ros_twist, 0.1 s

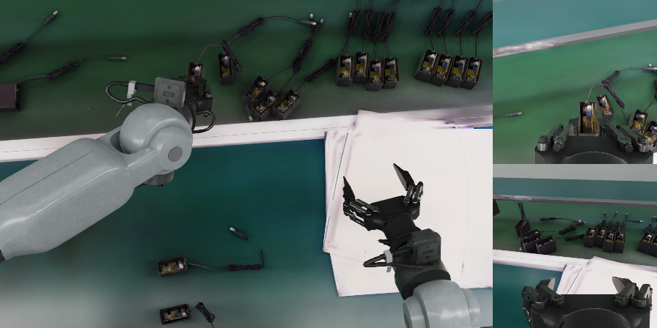R 416 -205 103, 81 15 -57, 18 -98 0, 89. L 601 82 122, 62 -15 -77, -24 -97 0, 26. Camera 166 25 1252, 24 -2 -97, -8 -100 0

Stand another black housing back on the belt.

right_twist: {linear: {x: 0.000, y: 0.000, z: 0.000}, angular: {x: 0.00, y: 0.00, z: 0.00}}
right_gripper: {position: 0.089}
left_twist: {linear: {x: 0.126, y: -0.057, z: -0.141}, angular: {x: -0.06, y: -0.01, z: 0.49}}
left_gripper: {position: 0.000}
